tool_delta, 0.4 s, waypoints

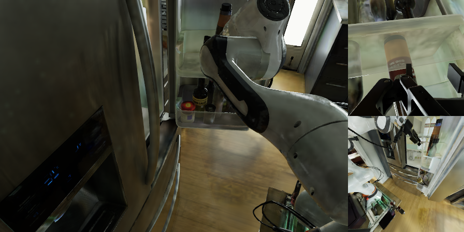R 142 403 746, -15 68 71, -98 -22 -1, 52. Camera 1066, 0 68 74, 100 0 0

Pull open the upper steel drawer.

R542494495484501506489
